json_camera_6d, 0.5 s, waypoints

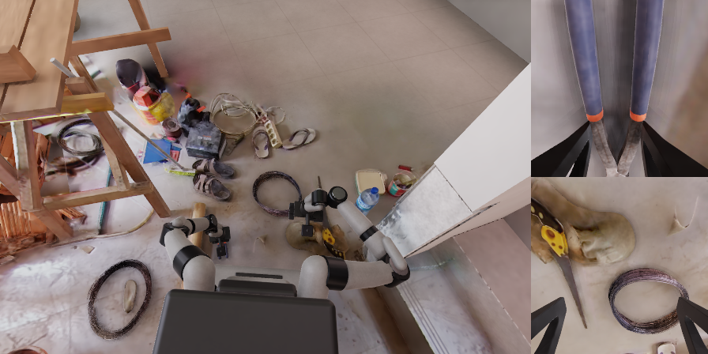R 160 174 1162, -4 52 86, -100 -9 1, 89. L -228 326 1431, -3 52 85, -98 13 -12, 38. Camera 1415, 3 -52 -85
{"right": {"position": [0.160, 0.174, 1.162], "rotation": [-0.079, 0.852, -0.517, -0.996, -0.087, 0.008], "gripper": 0.089}, "left": {"position": [-0.228, 0.326, 1.431], "rotation": [0.175, 0.841, -0.511, -0.984, 0.131, -0.121], "gripper": 0.038}}

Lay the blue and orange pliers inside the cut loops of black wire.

{"right": {"position": [0.160, 0.174, 1.162], "rotation": [-0.079, 0.852, -0.517, -0.996, -0.087, 0.007], "gripper": 0.089}, "left": {"position": [-0.250, 0.284, 1.359], "rotation": [0.287, 0.819, -0.497, -0.957, 0.228, -0.177], "gripper": 0.000}}
